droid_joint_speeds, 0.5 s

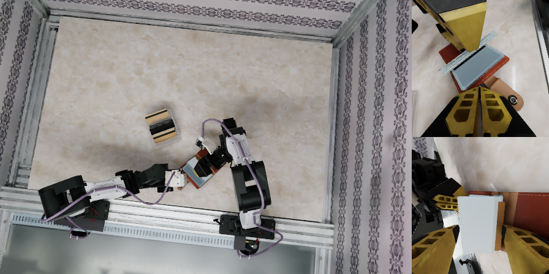R joints 17 108 57 -57 -47 -37, 189 -117 40, -43 62 -65, 52 -42 -74, 67. L joints -61 95 30 23 8 16, 154 -43 27, 22 -71 -67, -97 -19 -13, 0. Camera 55 -150 1451, 18 2 -98, 11 -99 0

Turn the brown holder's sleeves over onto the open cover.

[0.00, 0.01, 0.01, -0.01, 0.00, 0.00, 0.30, 0.00, -0.25, 0.01, -0.25, 0.01, -0.01, 1.00]
